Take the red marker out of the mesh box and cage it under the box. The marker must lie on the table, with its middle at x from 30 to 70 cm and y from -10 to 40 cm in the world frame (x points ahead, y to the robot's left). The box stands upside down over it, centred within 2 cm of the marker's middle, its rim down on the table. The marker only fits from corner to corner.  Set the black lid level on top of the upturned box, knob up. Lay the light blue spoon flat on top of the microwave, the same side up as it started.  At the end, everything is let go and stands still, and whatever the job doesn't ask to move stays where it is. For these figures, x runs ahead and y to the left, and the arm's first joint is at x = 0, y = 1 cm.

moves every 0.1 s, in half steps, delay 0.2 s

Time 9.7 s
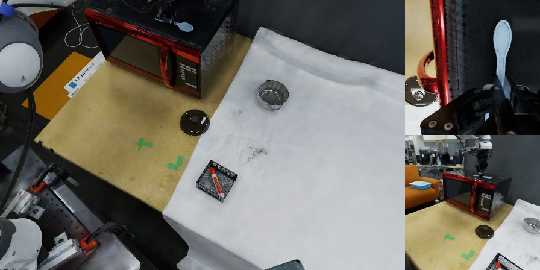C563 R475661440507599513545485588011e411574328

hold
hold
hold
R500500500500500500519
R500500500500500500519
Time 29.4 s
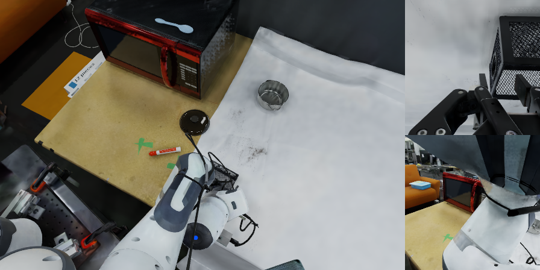C563 R526721314532577555414500551039e448594231

R510514506502502500460
R508512506502502500460
R506512506502502500463
R504508506502500500473
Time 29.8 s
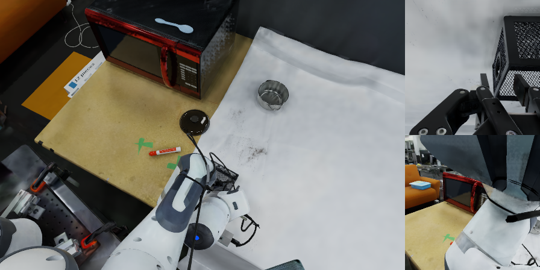C563 R527722314533577555414500551026e449595231

R504504504500500500484
R502498502500500500494
R500496502
R500494500
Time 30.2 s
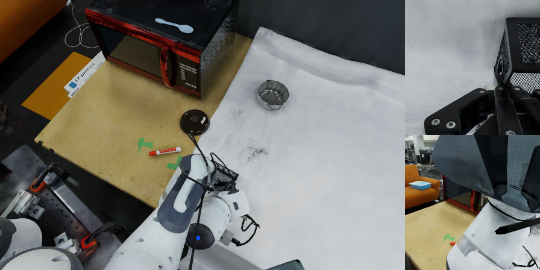C563 R528723314533576556414499552003e449597231

R492484496
R484472494
R480442494498502502496
R474410496498504504496
R450400509488518514496
R426400515476532526496
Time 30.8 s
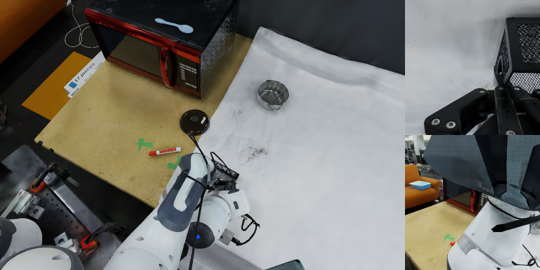C563 R528719315534576555416499554003e449591235

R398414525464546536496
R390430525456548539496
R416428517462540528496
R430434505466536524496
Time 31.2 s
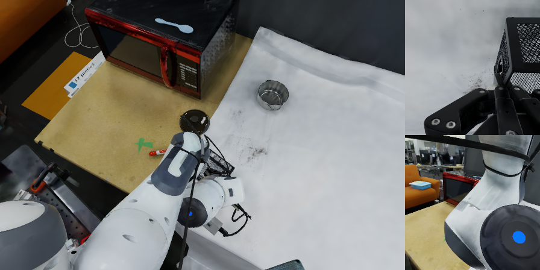C563 R518715320529586542427492568003e447578251

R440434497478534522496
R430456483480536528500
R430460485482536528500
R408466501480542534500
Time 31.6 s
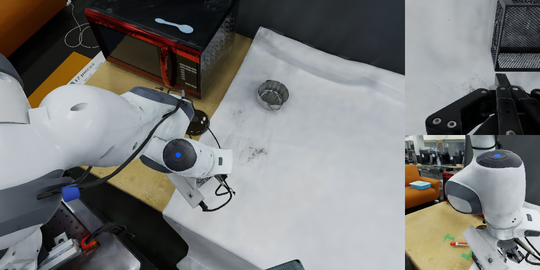C563 R511707326525594522441497581000e436560287

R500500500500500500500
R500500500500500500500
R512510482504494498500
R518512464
